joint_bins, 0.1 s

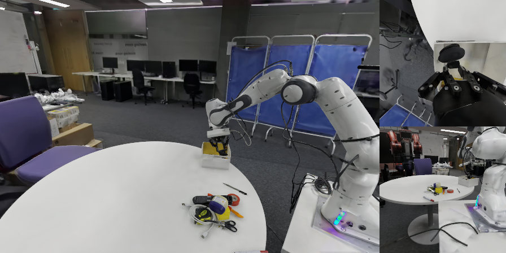R joints -1 42 -5 -88 -5 118 57, 642 -86 99, -23 -13 -96, 82 50 -26, 36. Camera 147 882 681, 58 -73 -37, -77 -63 4

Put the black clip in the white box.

128 131 128 128 128 131 128 1
